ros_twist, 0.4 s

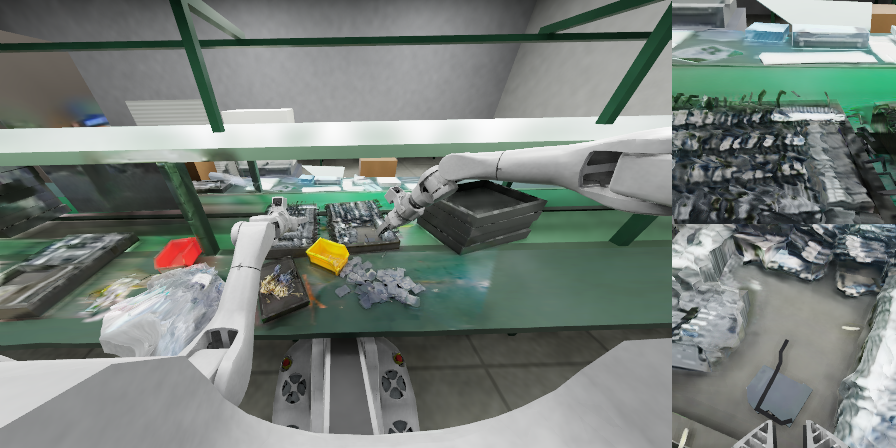R 436 -178 92, 49 27 -83, 47 -88 -1, 14. L 514 206 121, 90 -3 -44, -3 -100 2, 119. Base. Camera -234 24 570, 84 -1 -54, -3 -100 -2

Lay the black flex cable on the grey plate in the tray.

right_twist: {linear: {x: 0.004, y: 0.001, z: 0.005}, angular: {x: -0.01, y: -0.01, z: 0.00}}
right_gripper: {position: 0.016}
left_twist: {linear: {x: 0.000, y: 0.000, z: 0.000}, angular: {x: 0.00, y: 0.00, z: 0.00}}
left_gripper: {position: 0.119}
cmd_vel: {linear: {x: 0.000, y: 0.000}, angular: {z: 0.000}}
